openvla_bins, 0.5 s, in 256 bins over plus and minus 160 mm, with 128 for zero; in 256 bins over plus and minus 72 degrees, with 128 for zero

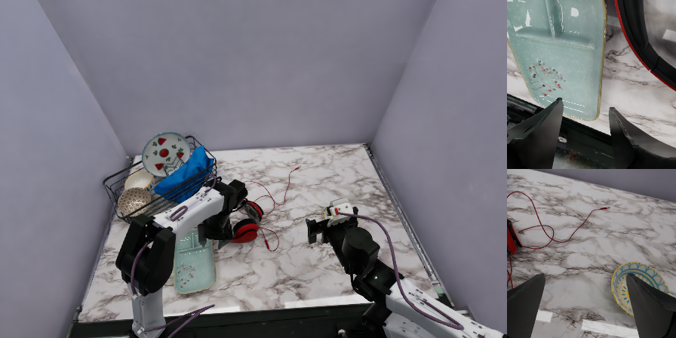R 209 143 789, -24 -64 73, 96 -28 6, 89. L -137 244 847, -32 59 74, 93 6 35, 47. Camera 881, -2 -66 -75

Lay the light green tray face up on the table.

128 128 128 128 128 128 255 127 152 158 135 126 132 132
